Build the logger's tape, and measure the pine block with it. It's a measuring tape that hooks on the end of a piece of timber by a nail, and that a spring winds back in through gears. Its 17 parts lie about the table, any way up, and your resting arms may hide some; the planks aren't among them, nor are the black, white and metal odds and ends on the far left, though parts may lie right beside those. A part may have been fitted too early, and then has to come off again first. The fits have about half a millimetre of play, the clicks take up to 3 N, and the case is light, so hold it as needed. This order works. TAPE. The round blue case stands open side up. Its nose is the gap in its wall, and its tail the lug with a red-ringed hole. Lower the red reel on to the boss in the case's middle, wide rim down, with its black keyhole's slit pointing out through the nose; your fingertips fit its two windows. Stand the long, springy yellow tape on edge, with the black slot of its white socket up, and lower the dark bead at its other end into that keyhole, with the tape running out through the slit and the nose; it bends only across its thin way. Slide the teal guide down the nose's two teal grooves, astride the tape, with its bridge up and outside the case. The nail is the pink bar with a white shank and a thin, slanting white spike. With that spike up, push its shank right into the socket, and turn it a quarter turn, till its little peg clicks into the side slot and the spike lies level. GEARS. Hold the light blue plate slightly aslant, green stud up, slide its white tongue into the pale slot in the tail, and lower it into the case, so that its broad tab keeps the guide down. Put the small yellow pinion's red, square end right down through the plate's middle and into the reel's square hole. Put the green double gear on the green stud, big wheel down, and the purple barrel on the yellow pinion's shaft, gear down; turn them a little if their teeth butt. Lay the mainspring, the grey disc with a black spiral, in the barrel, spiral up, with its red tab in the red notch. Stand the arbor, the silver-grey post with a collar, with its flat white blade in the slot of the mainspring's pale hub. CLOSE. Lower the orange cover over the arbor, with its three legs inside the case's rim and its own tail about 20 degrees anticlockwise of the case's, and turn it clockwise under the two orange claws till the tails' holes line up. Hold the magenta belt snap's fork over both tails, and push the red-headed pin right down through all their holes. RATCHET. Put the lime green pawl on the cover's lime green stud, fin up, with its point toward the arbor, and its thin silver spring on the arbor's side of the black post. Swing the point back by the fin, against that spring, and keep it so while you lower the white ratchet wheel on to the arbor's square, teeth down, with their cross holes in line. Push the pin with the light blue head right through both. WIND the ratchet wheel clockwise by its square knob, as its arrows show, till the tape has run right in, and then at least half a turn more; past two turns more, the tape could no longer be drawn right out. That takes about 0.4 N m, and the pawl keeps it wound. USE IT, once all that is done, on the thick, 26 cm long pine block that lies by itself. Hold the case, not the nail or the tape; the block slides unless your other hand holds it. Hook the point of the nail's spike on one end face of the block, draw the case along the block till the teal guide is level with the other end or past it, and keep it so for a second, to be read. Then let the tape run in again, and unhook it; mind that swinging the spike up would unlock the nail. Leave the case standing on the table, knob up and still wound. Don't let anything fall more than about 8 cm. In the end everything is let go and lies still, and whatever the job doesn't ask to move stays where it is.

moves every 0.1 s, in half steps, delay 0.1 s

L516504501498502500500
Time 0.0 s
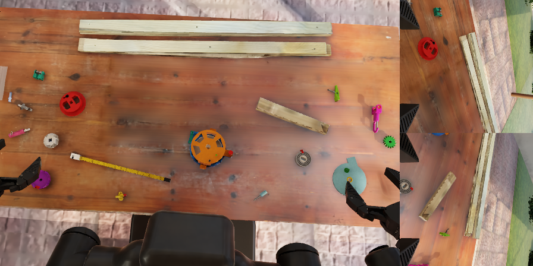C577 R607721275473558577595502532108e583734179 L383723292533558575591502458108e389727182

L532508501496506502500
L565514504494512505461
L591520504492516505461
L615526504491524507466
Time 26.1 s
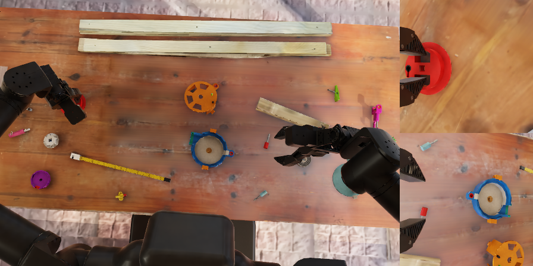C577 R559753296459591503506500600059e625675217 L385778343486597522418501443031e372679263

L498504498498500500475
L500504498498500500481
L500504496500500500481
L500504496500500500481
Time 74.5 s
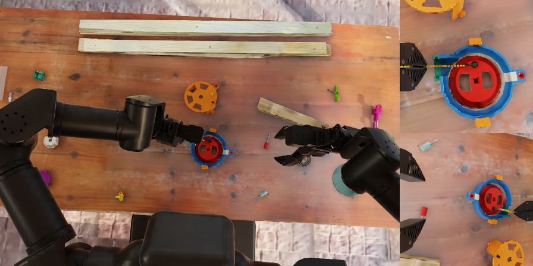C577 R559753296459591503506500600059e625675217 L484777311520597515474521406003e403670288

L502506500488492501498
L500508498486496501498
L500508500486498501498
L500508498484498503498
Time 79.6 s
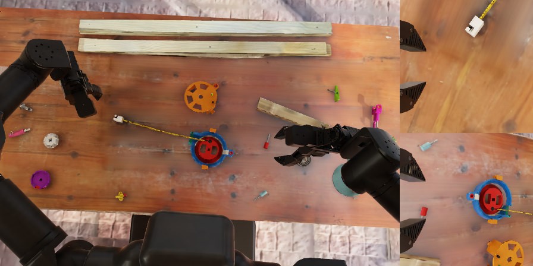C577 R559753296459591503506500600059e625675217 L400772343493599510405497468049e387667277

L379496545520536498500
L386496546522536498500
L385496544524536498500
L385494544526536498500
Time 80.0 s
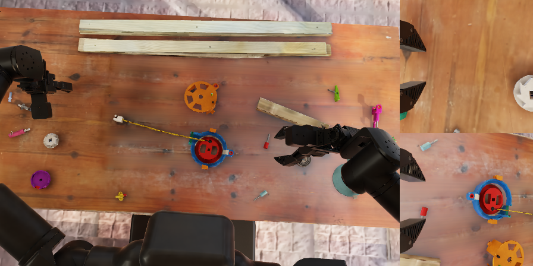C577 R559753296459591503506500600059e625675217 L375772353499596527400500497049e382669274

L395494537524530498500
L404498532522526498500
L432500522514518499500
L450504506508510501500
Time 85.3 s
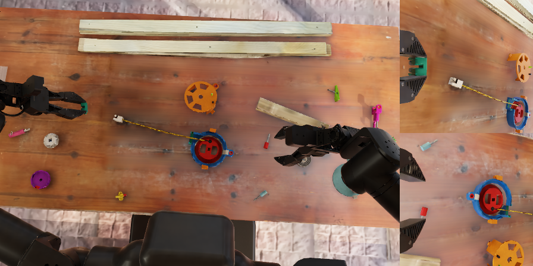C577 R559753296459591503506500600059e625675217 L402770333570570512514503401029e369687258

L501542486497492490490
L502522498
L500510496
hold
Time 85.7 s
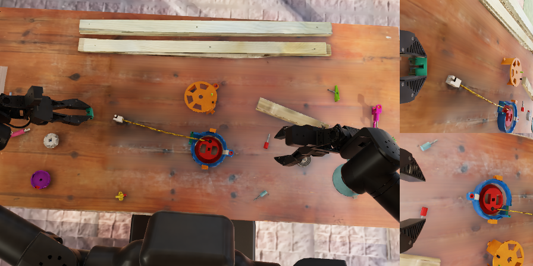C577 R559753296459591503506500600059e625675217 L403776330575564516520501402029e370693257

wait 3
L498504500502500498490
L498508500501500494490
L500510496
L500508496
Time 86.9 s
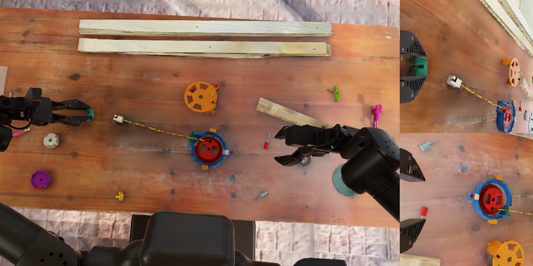C577 R559753296459591503506500600059e625675217 L403777330577562516520501402029e371695258

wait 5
L500500498
L500500498500500502521
L500502498500500502521
L500500498498500500518
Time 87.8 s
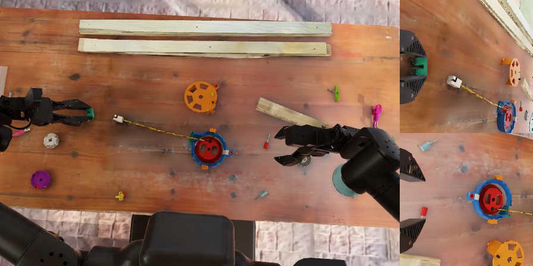C577 R559753296459591503506500600059e625675217 L403777330577562516520501402036e371695258

L498498502500500500508
L500498502
hold
hold
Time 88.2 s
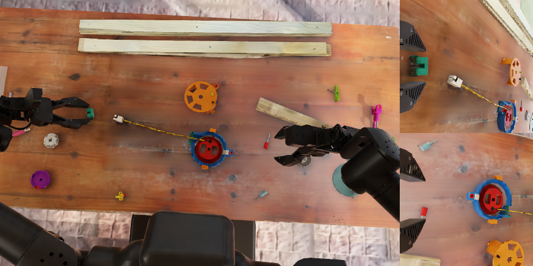C577 R559753296459591503506500600059e625675217 L403777330577562516520501402049e371695258

hold
L492486499
L484470497
L490470501496500518500
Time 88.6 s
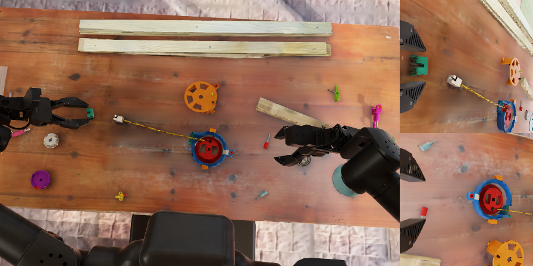C577 R559753296459591503506500600059e625675217 L402775330576563516520501402049e370692257

L500480502493500537500
L517470511494502549500
L521474510491502559500
L529470514491504561500
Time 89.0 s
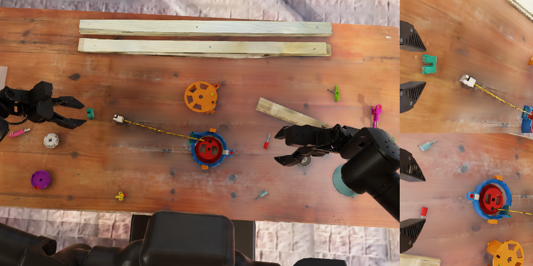C577 R559753296459591503506500600059e625675217 L399774329551585510521499402049e365681251

L529476510491504561500
L527488506489504563500
L524496502488504565500
L522502500486504565500
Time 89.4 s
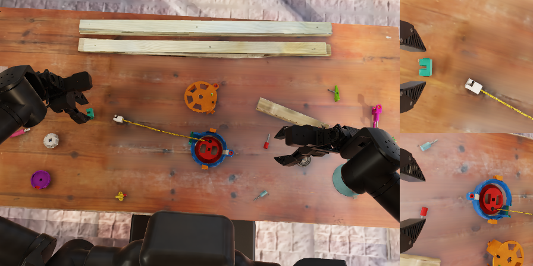C577 R559753296459591503506500600059e625675217 L402771330506600502521501402049e371672260

L520506500486504565500
L518510498487504561500
L516512499487502557500
L510510495489500539500
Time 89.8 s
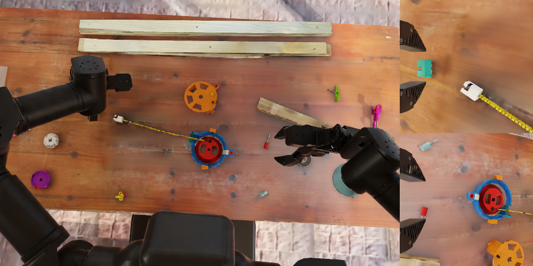C577 R559753296459591503506500600059e625675217 L406771331460592494519501402049e394665282

L506510497494500525500
L498504498497498512500
L502504498
hold
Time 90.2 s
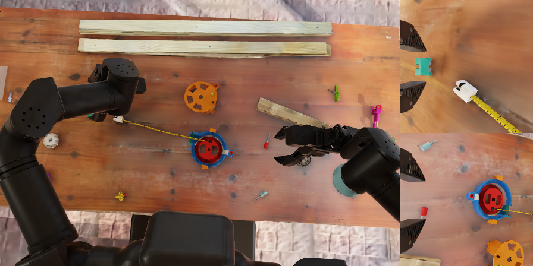C577 R559753296459591503506500600059e625675217 L407772331447584490519500402049e408667289

hold
hold
L494508499
L488514499
L486518497
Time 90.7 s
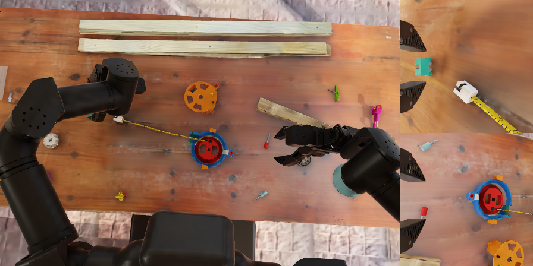C577 R559753296459591503506500600059e625675217 L406773331446584490519500402049e408668289

L488518497
L492514499
L496508500
L498504500500500500460
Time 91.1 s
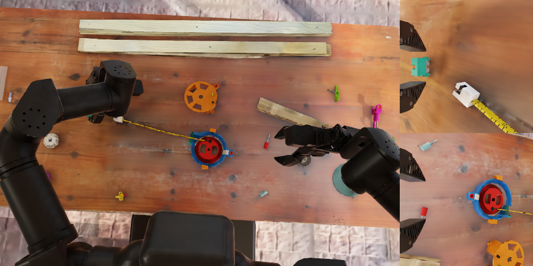C577 R559753296459591503506500600059e625675217 L404776330446584490519500402049e407670289

L498502500500500500460
L498500500500500500460
L500500500500500500471
L500500500500500500471
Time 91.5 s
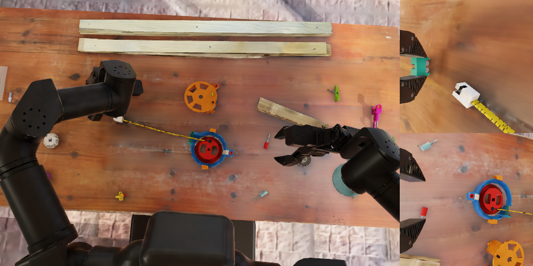C577 R559753296459591503506500600059e625675217 L404776330446584490519500402029e406670289

L500500500500500500471
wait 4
L500484500
L500466500
L536452495504504482490
L569446486507510463490
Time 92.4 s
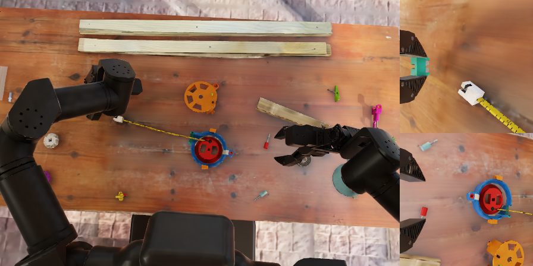C577 R559753296459591503506500600059e625675217 L405772330448585490519500402029e404667287

L607458479509514445490
L626472473511516437490
L630484469506516433490
L630490471504516433490
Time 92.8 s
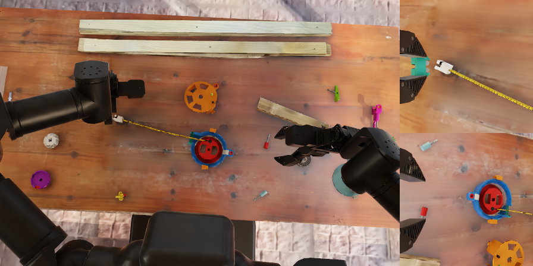C577 R559753296459591503506500600059e625675217 L426766325485599499509500400029e387664277

L626496469502516434490
L625498465502516434490
L623498465498514434490
L623500463496516436490
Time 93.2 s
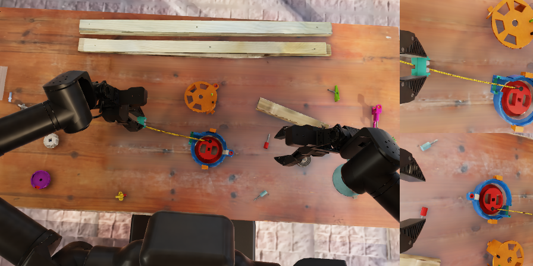C577 R559753296459591503506500600059e625675217 L453765319534594500497501400029e376673267

L618506468494514436490
L617512466492514436490
L602524471491512445490
L590530472490512451490
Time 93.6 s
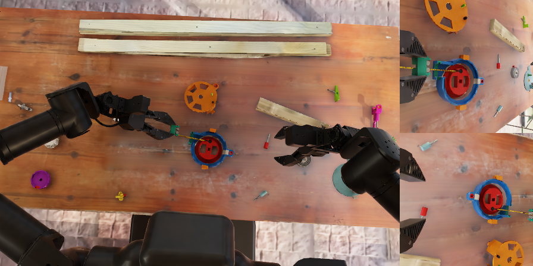C577 R559753296459591503506500600059e625675217 L479766312573568491485502401029e376685267

L547538486494506474490
L510544495497500494490
L500520502
L502506498
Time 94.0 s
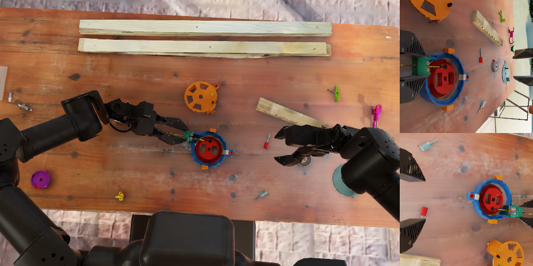C577 R559753296459591503506500600059e625675217 L488772309583554486482502402029e382695272

hold
hold
L502508500
L500516500
L498512500
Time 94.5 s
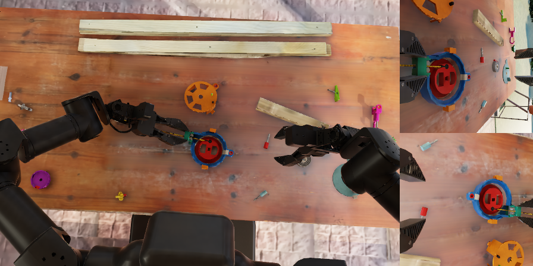C577 R559753296459591503506500600059e625675217 L488773309583554486482502402029e382695272

L500506500
hold
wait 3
L500504500
L500510500
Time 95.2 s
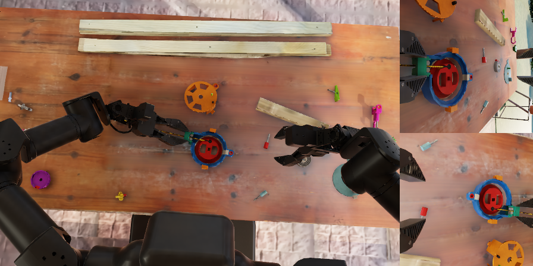C577 R559753296459591503506500600059e625675217 L488775309583554486482502402029e383696272

L500508500
hold
hold
hold
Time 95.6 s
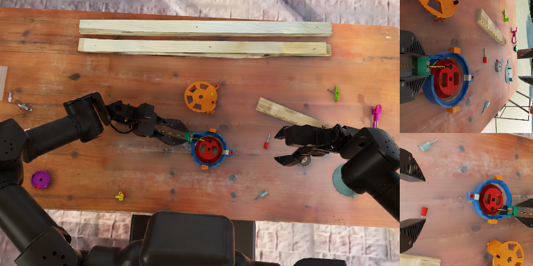C577 R559753296459591503506500600059e625675217 L488776309583554486482502402029e383697272

hold
L500504500498498502490
L500510500
L500506500
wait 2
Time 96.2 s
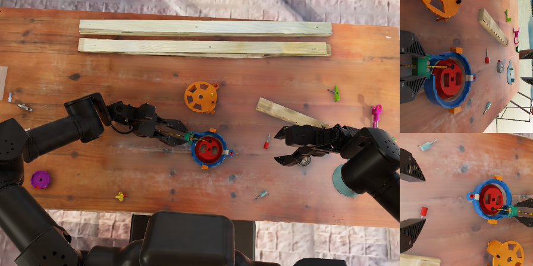C577 R559753296459591503506500600059e625675217 L488777309582555486483501401029e384697272

hold
L500500500500500498514
L500500500500500498511
L500500500500500500509
hold
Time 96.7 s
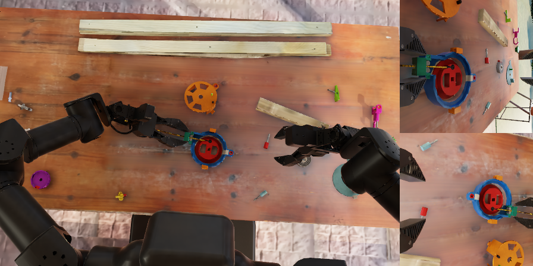C577 R559753296459591503506500600059e625675217 L487777309583555486483501401038e384697272

hold
hold
hold
R482502504500504502480 L494482501
R464504507500508504480 L490466501
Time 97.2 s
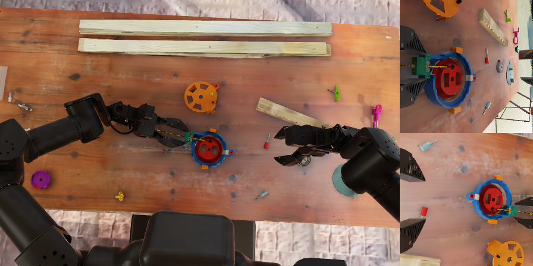C577 R559753296459591503507500600057e625675218 L487776309583555486483501401039e383696272

R429508514501514508485 L452460504501496506500
R403512520503520512494 L416464503501492510500
R380514523503518514500 L384478504503488514500
R372516523503518512500 L373492499504488518500
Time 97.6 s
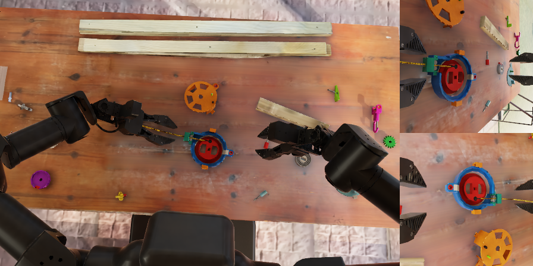C577 R544756300453588510521499598040e623679227 L475770310580559490487501401039e375690265

R367516522503516514500 L368496502502486520500
R365516522503514514500e453572582 L368494502502486518500
R370520525503514514500e443586579 L368494504502486518500
R363518522503512516500 L368496504500486518500
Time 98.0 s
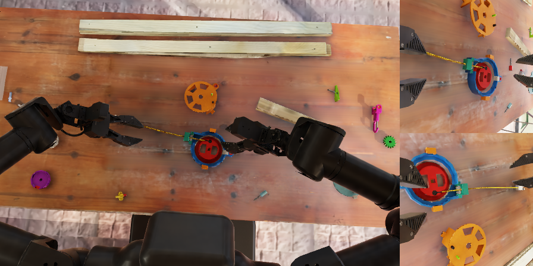C577 R517759307448583521534498594040e615690244 L447769310572570498496501400039e364685249

R367520522501508514500 L370494503500486518500
R368520524501504516500 L366496504500486518500
R368522524503502516500e411584544 L366494506502486518500
R369524521503500514500e403582535 L364494508502484518500
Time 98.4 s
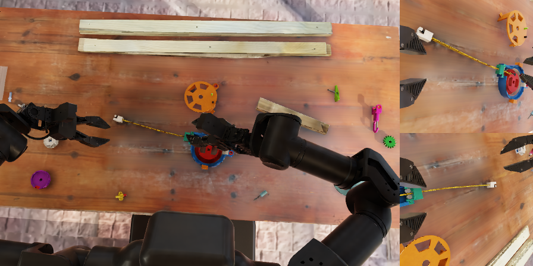C577 R490762313441576527539499592040e600705257 L419768310562579503505500400039e360684236

R365520520503498514500 L364494508500484518500
R368520526505496514500 L362494506498484518500
R367524522503492514500 L362494506498484518500
R371528519501490512500e399540517 L362494506500486518500
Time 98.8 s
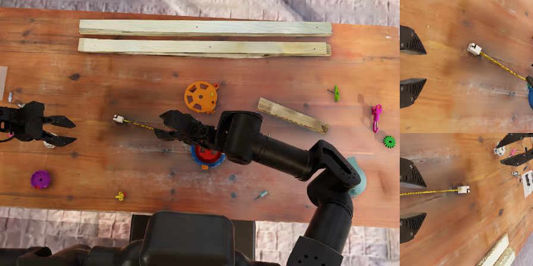C577 R462766319433568528538499593040e581717264 L391767310550586507515500401039e358684229

R383526520503488512500e407534510 L364496504498486518500
R393524517501488512500 L362500504498484518500
R429522512501492506500 L362504504498484518500
R455516508502496504500 L362508502496486518500
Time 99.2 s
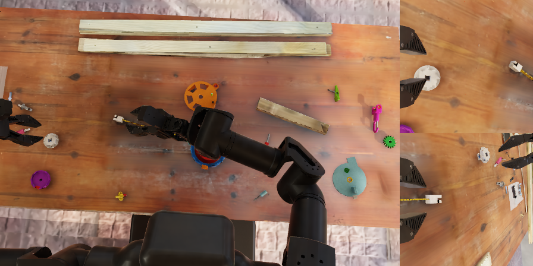C577 R440771323425562524530500595040e563723267 L363767311537592510525501403039e359683229

R480508506 L373512499494486519500
R496506498 L385516496493486517500
R500502498 L423520493495492510500
L453524492497494506500
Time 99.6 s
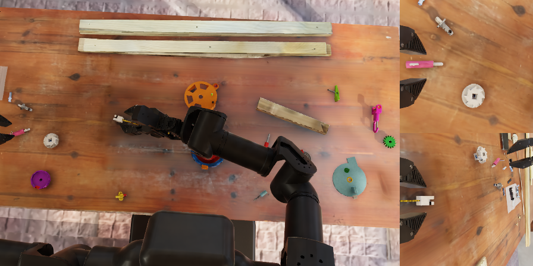C577 R436772324424561524529499596040e559723268 L339769312526596511533502406039e360683238

L477518494
L492508495
L498502496
hold
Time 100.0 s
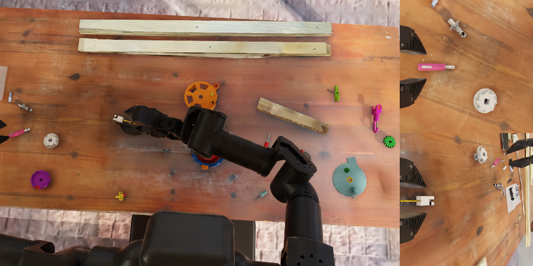C577 R436772324424561523529499596040e558723268 L335771311524597510535501406039e362684242

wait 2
R490514505 L500512500
R479526510 L500522500
R475530508 L504534500
R474526506 L504542500498498500500
R482516506 L506536497
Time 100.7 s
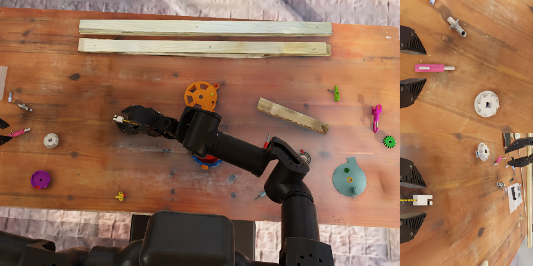C577 R432776326424561524529499596040e555724268 L336776312524596511535502406039e362685244

R490508501 L504528496
L504516500
L502510500
R500500502500500500460e501490508 L500506500500500500460
